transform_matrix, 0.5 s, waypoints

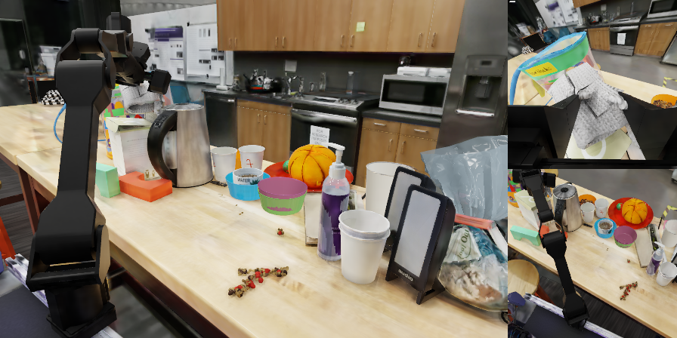R 482 438 266, 74 49 -46, 44 -87 -21, 53. Camera -166 -405 357, 78 54 -33, 57 -82 0
matrix: 0.505 0.439 0.743 0.482 0.044 -0.873 0.485 0.438 0.862 -0.213 -0.460 0.266; gripper: 0.053

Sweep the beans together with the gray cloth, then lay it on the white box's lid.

matrix: 0.553 0.440 0.708 0.461 0.069 -0.871 0.487 0.448 0.830 -0.220 -0.512 0.257; gripper: 0.047
